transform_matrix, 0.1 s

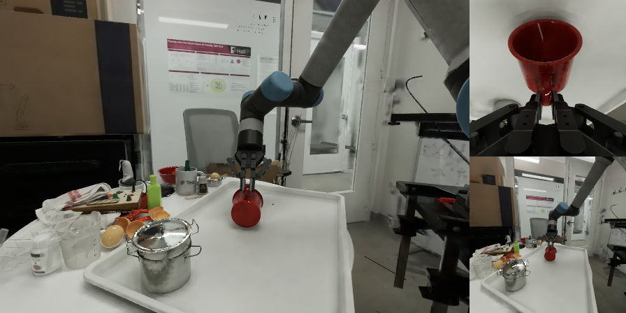R 495 -84 119, -15 56 -81, -97 -26 0, 11. Camera 296 481 309, 38 -91 -18, -92 -39 0
matrix: 0.211 -0.967 -0.145 0.495 -0.785 -0.256 0.564 -0.084 -0.582 -0.005 -0.813 0.119; gripper: 0.011

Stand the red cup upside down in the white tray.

matrix: 0.209 -0.967 -0.147 0.494 -0.786 -0.256 0.563 -0.084 -0.582 -0.003 -0.813 0.115; gripper: 0.003
